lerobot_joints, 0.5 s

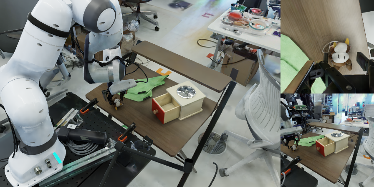R joints -12 35 17 -136 -47 166 -27, 451 103 31, 0 0 -100, -96 28 0, 64. Camera -147 -630 939, 54 50 -67, 68 -73 0
{"j1.pos": -12.1, "j2.pos": 35.1, "j3.pos": 16.6, "j4.pos": -135.7, "j5.pos": -46.6, "j6.pos": 166.3, "j7.pos": -26.6, "grip.pos": 73}

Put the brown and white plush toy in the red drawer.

{"j1.pos": -11.9, "j2.pos": 35.8, "j3.pos": 16.6, "j4.pos": -135.0, "j5.pos": -47.1, "j6.pos": 166.3, "j7.pos": -28.0, "grip.pos": 27}
